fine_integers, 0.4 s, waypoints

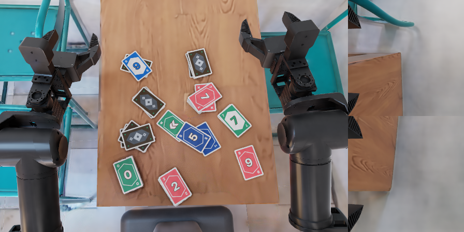R 585 -236 146, 96 14 -25, 14 -99 2, 94. L 578 232 118, 94 -15 -29, -15 -99 1, 94. Camera 189 -1 750, 24 -1 -97, -4 -100 0
58527,-23640,14556,-24214,-1953,-18750,9440,57751,23196,11814,24395,-1769,18022,9440

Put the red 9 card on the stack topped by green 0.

56204,-23331,14105,-24952,-2097,-17679,6079,57751,23196,11814,24395,-1769,18022,9440
